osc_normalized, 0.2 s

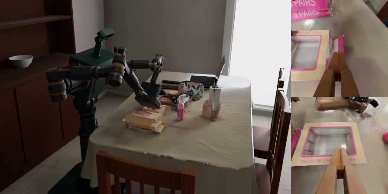R 381 90 63, 15 70 -70, 98 -20 0, 0. L 292 161 59, -12 -69 -71, -99 17 0, 0. Camera 961 -1679 819, -32 88 -34, 94 34 0

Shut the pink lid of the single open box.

[0.000, 0.000, 0.000, 0.000, 0.000, 0.000, 1.00, 0.002, 0.011, 0.000, 0.000, 0.000, 0.000, 1.00]
